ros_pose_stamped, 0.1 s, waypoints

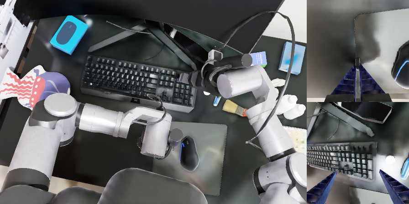R 495 -60 101, 22 43 -88, 8 -90 -42, 102. L 254 7 15, 1 -1 -100, 14 -99 1, 9. Camera 142 -13 1121, 24 6 -97, 26 -97 0
right_pose: {position: {x: 0.4952, y: -0.0596, z: 0.1012}, orientation: {x: -0.969, y: -0.013, z: -0.117, w: 0.218}}
right_gripper: {position: 0.1023}
left_pose: {position: {x: 0.2538, y: 0.0075, z: 0.0149}, orientation: {x: 0.997, y: 0.071, z: 0.003, w: 0.004}}
left_gripper: {position: 0.0093}

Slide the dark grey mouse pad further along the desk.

right_pose: {position: {x: 0.4949, y: -0.0592, z: 0.1013}, orientation: {x: -0.970, y: -0.016, z: -0.115, w: 0.215}}
right_gripper: {position: 0.1034}
left_pose: {position: {x: 0.2515, y: 0.0329, z: 0.0228}, orientation: {x: 0.998, y: 0.068, z: 0.001, w: 0.002}}
left_gripper: {position: 0.0000}
